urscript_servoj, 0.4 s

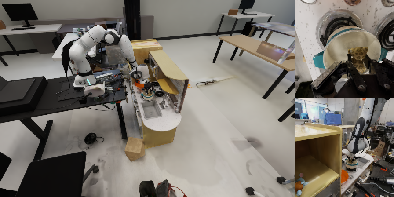R joints -4 57 -10 -107 1 173 77, 614 -168 67, 16 -14 -98, 99 8 15, 35. Camera 339 -1246 999, 17 72 -67, 97 -23 0
servoj([-0.0625, 0.9938, -0.1742, -1.8652, 0.0243, 3.0260, 1.3471])
rq_move(155)

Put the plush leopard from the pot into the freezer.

servoj([-0.0548, 0.6932, -0.1333, -2.1857, -0.0089, 3.0657, 1.2102])
rq_move(255)
